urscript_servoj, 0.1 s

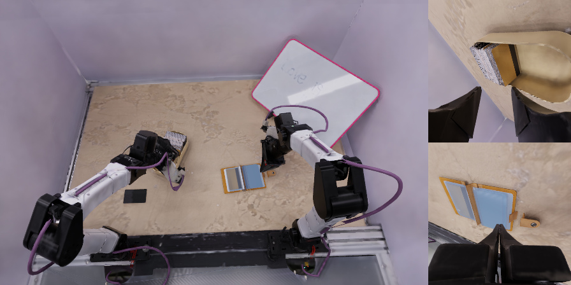R joints 7 95 58 -45 -22 5, 264 -210 51, 8 38 -92, 7 -93 -37, 0. L joints -25 81 44 -13 8 105, 346 157 93, 50 -39 -77, -55 54 -63, 50. Camera -86 -27 938, 47 0 -88, -4 -100 -2
servoj([0.1142, 1.6539, 1.0127, -0.7797, -0.3788, 0.0822]) # right
rq_move(255) # right
servoj([-0.4355, 1.4139, 0.7621, -0.2260, 0.1342, 1.8412]) # left
rq_move(112) # left

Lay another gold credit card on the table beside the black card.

servoj([0.1147, 1.6531, 1.0069, -0.7832, -0.3821, 0.0815]) # right
rq_move(111) # left
